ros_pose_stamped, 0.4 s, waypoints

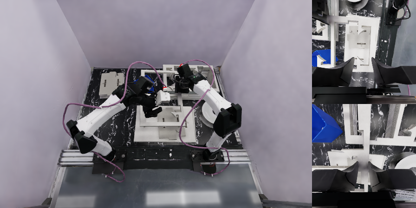R 378 -130 191, 55 11 -83, 5 -99 -10, 34. L 190 24 267, 8 -67 -74, -100 -9 -3, 60. Camera -191 35 956, 52 -2 -85, 0 -100 2
right_pose: {position: {x: 0.3780, y: -0.1298, z: 0.1912}, orientation: {x: -0.957, y: -0.009, z: -0.286, w: 0.056}}
right_gripper: {position: 0.0338}
left_pose: {position: {x: 0.1900, y: 0.0242, z: 0.2670}, orientation: {x: 0.685, y: -0.632, z: 0.278, w: 0.235}}
left_gripper: {position: 0.0600}

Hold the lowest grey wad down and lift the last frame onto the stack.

right_pose: {position: {x: 0.4103, y: -0.1782, z: 0.1924}, orientation: {x: -0.912, y: 0.275, z: -0.304, w: 0.003}}
right_gripper: {position: 0.0000}
left_pose: {position: {x: 0.1913, y: 0.0232, z: 0.2632}, orientation: {x: 0.686, y: -0.631, z: 0.278, w: 0.233}}
left_gripper: {position: 0.0603}
